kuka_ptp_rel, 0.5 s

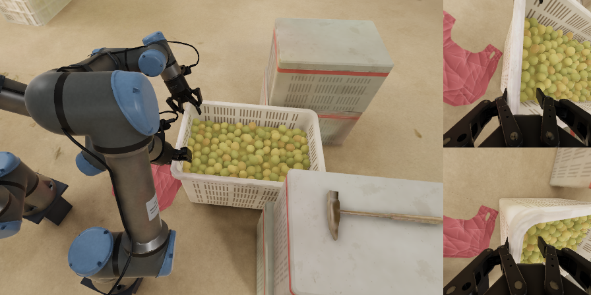R joints -67 -114 -92 -83 69 8, 570 -88 283, -3 -47 -88, 52 -76 39, 57. L joints -142 -98 -126 -19 101 -75, 372 -194 288, 46 -13 -88, 51 -77 38, 57. Camera 42 -585 1073, 48 32 -82, 56 -83 0

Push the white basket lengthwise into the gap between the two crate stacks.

R: PTP_REL {A1 -0.47, A2 0.13, A3 -0.24, A4 0.37, A5 -0.13, A6 -0.50}
R: GRIP(56.4)
L: PTP_REL {A1 -0.44, A2 -0.62, A3 0.81, A4 -0.21, A5 0.16, A6 -0.40}
L: GRIP(56.2)
